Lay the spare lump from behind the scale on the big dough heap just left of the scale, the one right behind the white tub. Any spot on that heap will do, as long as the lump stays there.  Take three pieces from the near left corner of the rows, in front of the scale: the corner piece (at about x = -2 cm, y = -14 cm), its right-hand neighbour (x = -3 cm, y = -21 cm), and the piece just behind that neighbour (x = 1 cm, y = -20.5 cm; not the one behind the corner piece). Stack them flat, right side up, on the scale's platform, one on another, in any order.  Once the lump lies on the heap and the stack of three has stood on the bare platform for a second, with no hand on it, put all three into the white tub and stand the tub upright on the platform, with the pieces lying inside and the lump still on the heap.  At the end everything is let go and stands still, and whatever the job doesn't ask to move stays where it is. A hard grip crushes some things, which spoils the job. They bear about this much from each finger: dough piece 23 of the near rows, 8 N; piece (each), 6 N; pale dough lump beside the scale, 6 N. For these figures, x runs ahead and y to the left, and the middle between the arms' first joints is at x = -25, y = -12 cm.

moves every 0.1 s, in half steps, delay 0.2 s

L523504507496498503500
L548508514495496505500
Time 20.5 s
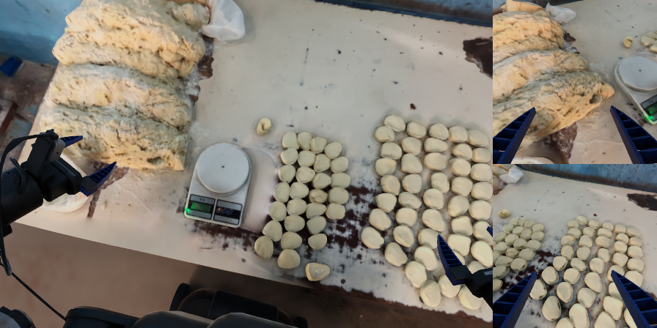C573 R612674263487557581599500516102e599652148 L414681310548560564581499441103e379672210

L588512525491498509491e471444538
L611516532487496512491e465420569
L625524530484496514488
L629524533484496514493
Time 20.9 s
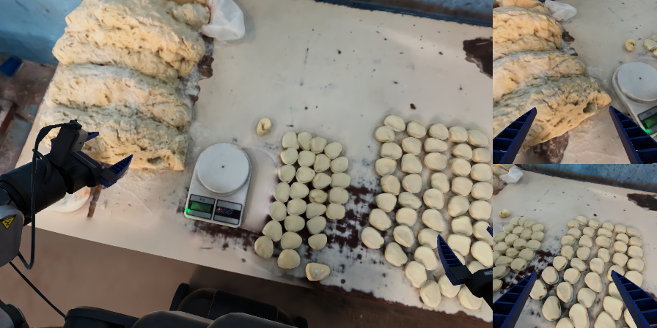C573 R612674263487557581599500516102e599652148 L426682314542565563584498446097e377665217

L632522535484498514490
L630524535484496514493
L626526540484494514489e599494667
L643528544482492515493e635530670
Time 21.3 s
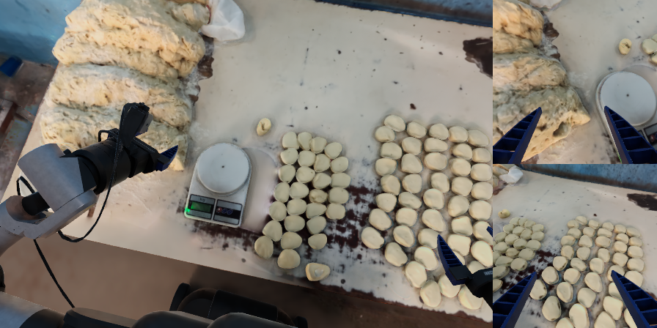C573 R612674263487557581599500516102e599652148 L450688320534576556586498450084e378648242

L659530546482492515490e667532664
L667530544482494515493e682516639
L652532538483496512489
L626538538483494510492
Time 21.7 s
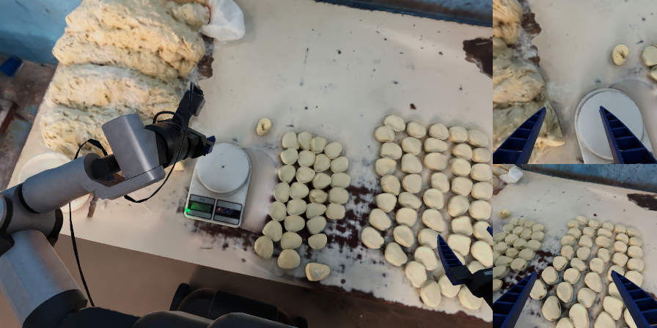C573 R612674263487557581599500516102e599652148 L475695328524585547590498457072e400651269

L615544533483492508490
L609544532483492508494
L582536523487494508494e612470511
L559524518493496505500e581466503
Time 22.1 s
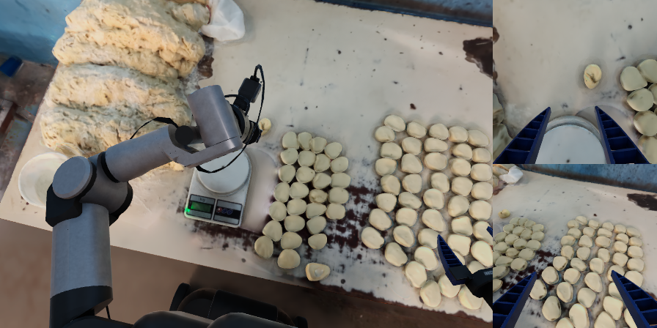C573 R612674263487557581599500516102e599652148 L500704335516592536592499461059e431651282

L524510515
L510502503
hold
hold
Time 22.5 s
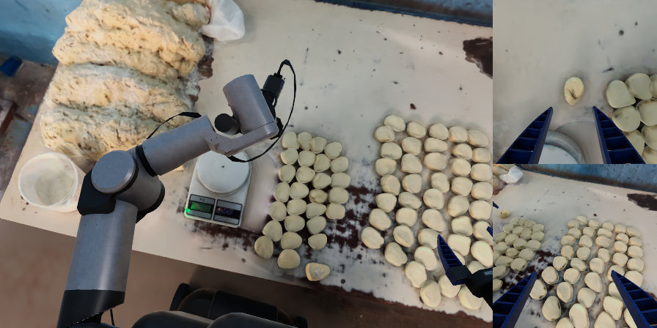C573 R612674263487557581599500516102e599652148 L510709338512594532593500464055e446647283

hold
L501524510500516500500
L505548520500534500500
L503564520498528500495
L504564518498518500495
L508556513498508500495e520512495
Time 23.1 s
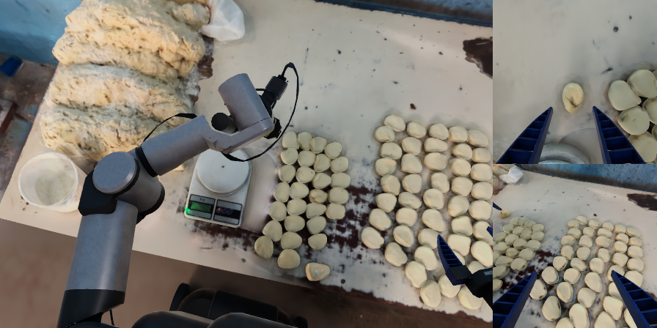C573 R612674263487557581599500516102e599652148 L511714341517594530587500450054e447649283

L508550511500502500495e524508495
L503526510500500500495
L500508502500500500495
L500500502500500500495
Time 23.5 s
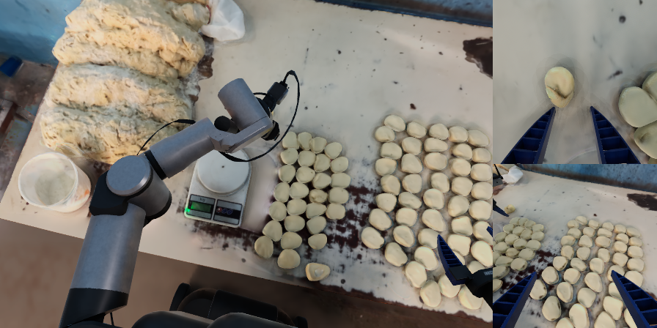C573 R612674263487557581599500516102e599652148 L512724344519594528584500445047e450652282

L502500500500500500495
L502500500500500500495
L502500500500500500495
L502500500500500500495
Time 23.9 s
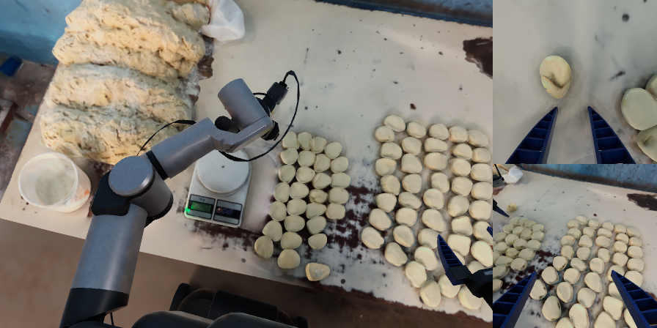C573 R612674263487557581599500516102e599652148 L512725344519594528584500445040e451652281

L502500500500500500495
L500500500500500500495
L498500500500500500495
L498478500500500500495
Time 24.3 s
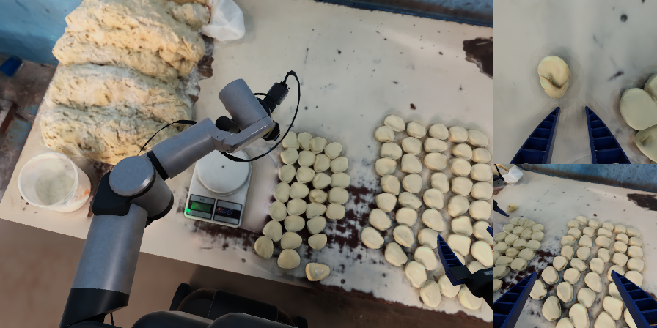C573 R612674263487557581599500516102e599652148 L513725344519594528584500445033e451652281

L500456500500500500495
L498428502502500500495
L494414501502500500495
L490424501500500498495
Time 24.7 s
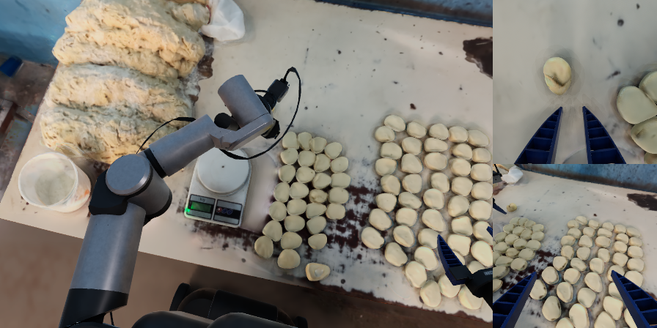C573 R612674263487557581599500516102e599652148 L512720344518594528584500445027e450650282

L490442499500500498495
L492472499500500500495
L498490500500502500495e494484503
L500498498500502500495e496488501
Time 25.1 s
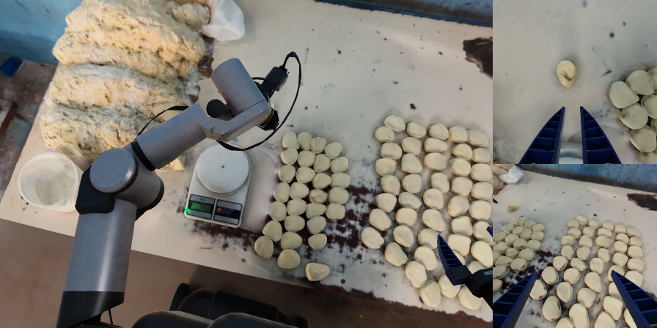C573 R612674263487557581599500516102e599652148 L510707344519594528584500445020e447644283

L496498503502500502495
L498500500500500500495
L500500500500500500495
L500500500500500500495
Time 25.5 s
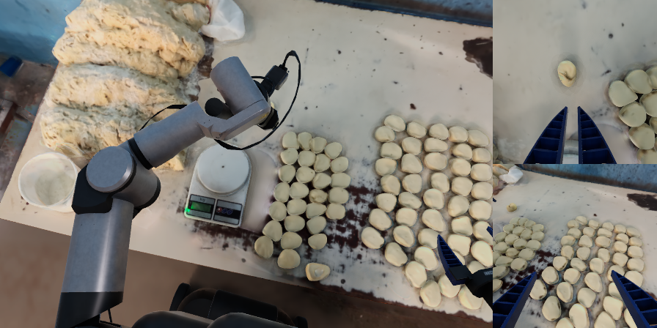C573 R612674263487557581599500516102e599652148 L510706344519594528583500445013e446642283

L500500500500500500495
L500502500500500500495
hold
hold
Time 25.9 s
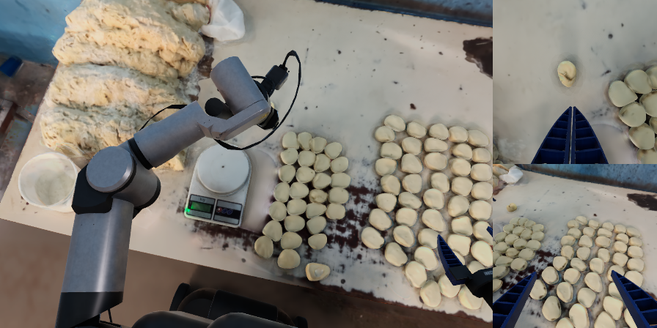C573 R612674263487557581599500516102e599652148 L510706344519594528583500445001e446642283

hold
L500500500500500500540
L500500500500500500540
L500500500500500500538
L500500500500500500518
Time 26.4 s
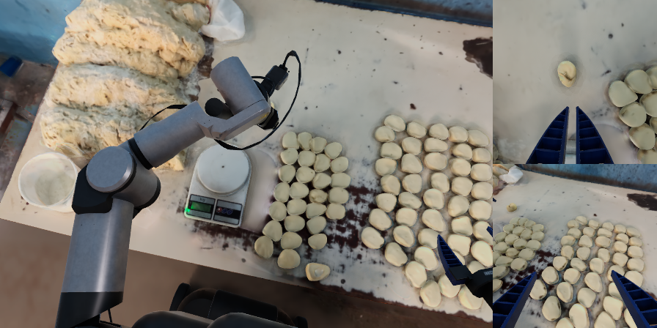C573 R612674263487557581599500516102e599652148 L510706344519594528583500445020e446642283

L500500500500500500506
hold
hold
hold
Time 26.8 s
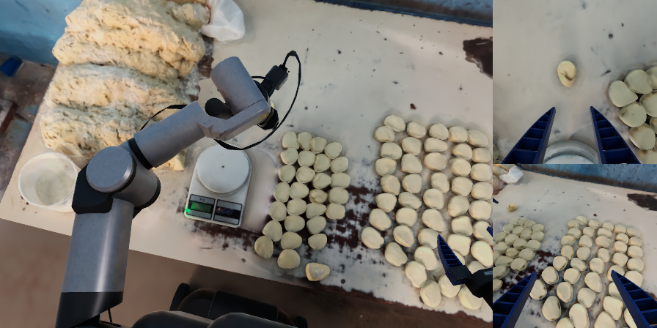C573 R612674263487557581599500516102e599652148 L510706344519594528583500445048e446643283

L506518517519484489500
L511536535538470479500
L510556531532480484500
L512560531521488491500
L514554532510494497500
L512554529
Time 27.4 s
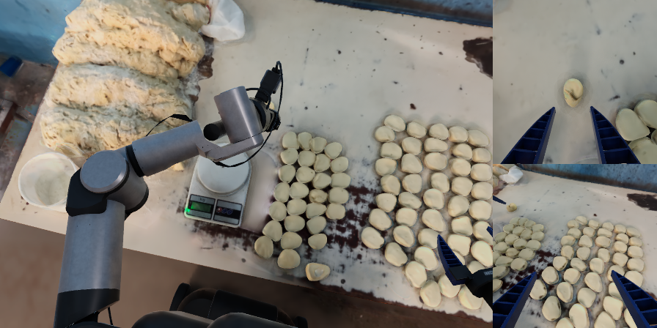C573 R612674263487557581599500516102e599652148 L513712351523583550591500459048e441649283

L508546529498498500495
L509544525498498500495
L506526513500500500495e523520491
L500510502500500500495e505514495
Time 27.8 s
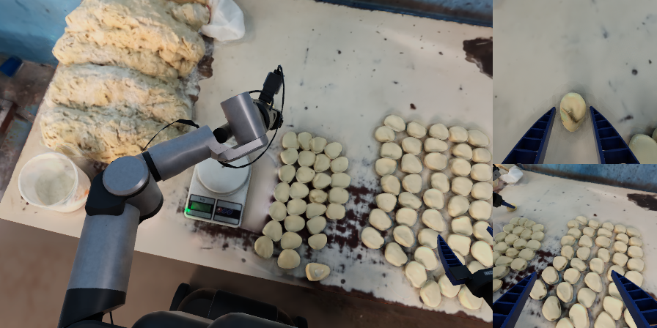C573 R612674263487557581599500516102e599652148 L515722357523582553592500460045e447654282

L498500498500498500495
L500498500500500500495
L502500500500500500495
L500500500500500500495
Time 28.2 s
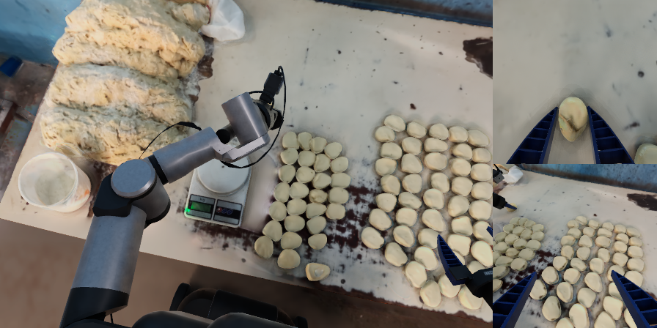C573 R612674263487557581599500516102e599652148 L516725358523582553592500460039e450656281

L500500500500500500495
L500500500500500500495
L500500500500500500495
L500500500500500500495
